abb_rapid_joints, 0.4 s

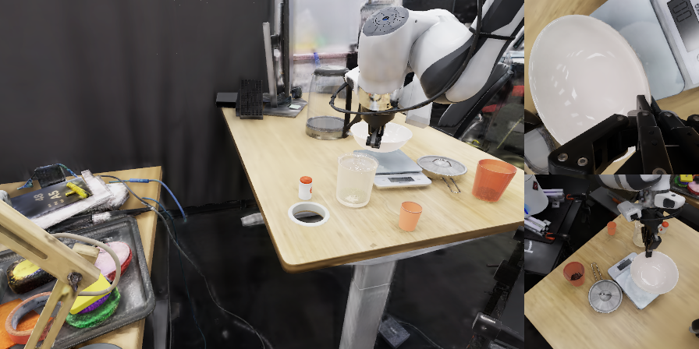R joints -3 22 -10 -131 -67 156 27, 542 -169 102, 17 -50 -85, -33 79 -53, 4. Camera 207 528 411, 65 -58 -48, -67 -74 -2
MoveAbsJ [-2.9,22.0,-9.9,-130.7,-66.7,155.5,27.5], vmax, fine, tool0;
g_MoveTo 3.8;

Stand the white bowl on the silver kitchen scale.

MoveAbsJ [-3.4,19.6,-12.8,-134.8,-75.1,159.6,32.0], vmax, fine, tool0;
g_MoveTo 0.0;
